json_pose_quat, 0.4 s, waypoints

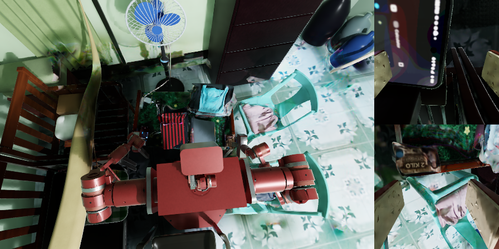R 282 -317 212, 48 -4 -88, 87 -8 48, 51. L 379 390 20, 8 4 -100, -99 12 -7, 73. Camera -35 42 1453, 36 -2 -93, -9 -100 -1
{"right": {"position": [0.282, -0.317, 0.212], "rotation": [0.182, 0.716, 0.652, 0.169], "gripper": 0.051}, "left": {"position": [0.379, 0.390, 0.020], "rotation": [0.043, -0.663, 0.747, -0.008], "gripper": 0.073}}

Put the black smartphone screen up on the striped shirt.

{"right": {"gripper": 0.050}, "left": {"position": [0.371, 0.391, 0.020], "rotation": [0.039, -0.663, 0.747, -0.001], "gripper": 0.072}}
